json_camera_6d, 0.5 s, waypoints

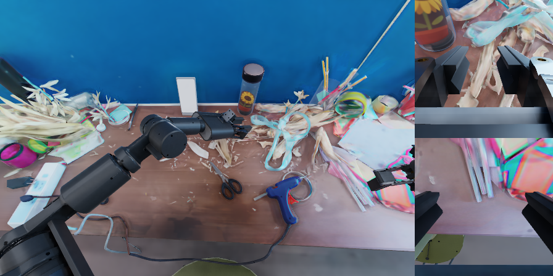R 443 119 426, 3 54 84, 100 -1 -3, 78. L 129 -47 623, 73 -7 68, 52 69 -49, 31. Camera 541, -4 -55 -83
{"right": {"position": [0.443, 0.119, 0.426], "rotation": [0.010, -0.840, 0.542, 0.999, -0.010, -0.034], "gripper": 0.078}, "left": {"position": [0.129, -0.047, 0.623], "rotation": [0.435, -0.716, -0.546, 0.523, 0.694, -0.495], "gripper": 0.031}}

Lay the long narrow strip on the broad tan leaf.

{"right": {"position": [0.445, 0.118, 0.425], "rotation": [0.010, -0.841, 0.541, 0.999, -0.010, -0.034], "gripper": 0.078}, "left": {"position": [0.154, -0.046, 0.654], "rotation": [0.433, -0.713, -0.552, 0.520, 0.697, -0.494], "gripper": 0.031}}
